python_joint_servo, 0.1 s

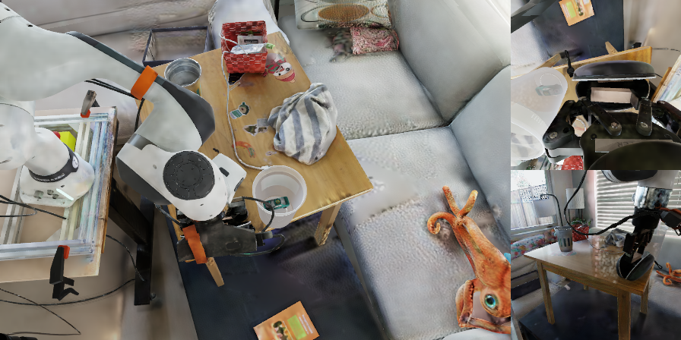R joints 6 2 -38 -120 12 117 -131, 469 -246 58, 1 18 -98, -100 -6 -3, 75. Camera 539 -530 838, 3 45 -89, 100 -8 0
arm.servo_j([0.111, 0.037, -0.666, -2.089, 0.206, 2.036, -2.282])
arm.gripper.move(0.075)

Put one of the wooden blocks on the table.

arm.servo_j([0.122, -0.087, -0.640, -2.015, 0.080, 1.871, -2.220])
arm.gripper.move(0.060)
